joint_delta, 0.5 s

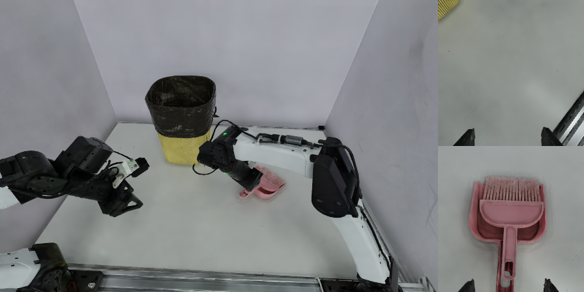R joints 57 131 116 -85 36 104, 306 -111 128, 41 -43 -80, -70 -71 2, 55. L joints -41 53 47 -50 5 7, 176 228 184, 37 -43 -83, -76 -65 0, 60. Camera -161 -12 682, 75 1 -66, 3 -100 2

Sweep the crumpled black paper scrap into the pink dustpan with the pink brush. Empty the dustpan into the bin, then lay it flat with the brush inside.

done
